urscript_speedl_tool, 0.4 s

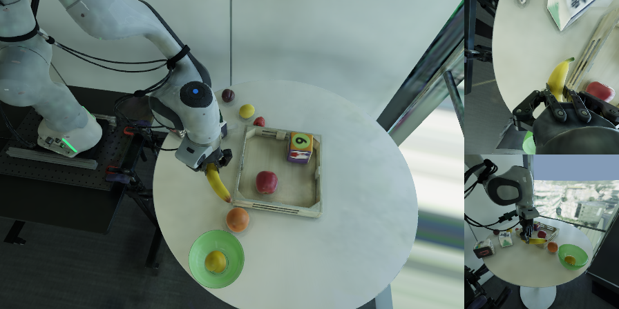R -60 776 407, 4 100 1, 98 -4 19, 35. Camera 874, 1 86 52, 100 -1 0

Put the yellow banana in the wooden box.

speedl(in_tool([0.021, 0.135, -0.038, 0.01, 0.01, 0.32]), a=5)
rq_move(254)
